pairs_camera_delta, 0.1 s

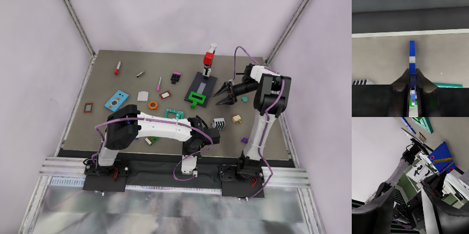R 201 -88 897, -91 28 29, 38 86 35, 41. L 67 136 857, -1 48 88, -100 -7 2, 8. Camera 869, 2 -49 -87

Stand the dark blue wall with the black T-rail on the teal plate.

R: rotation rx=-0.1 ry=+0.0 rz=+0.1 grip=-1 | L: position x=+5 y=-16 z=-20 rotation rx=+1.0 ry=+0.4 rz=-2.3 grip=-8
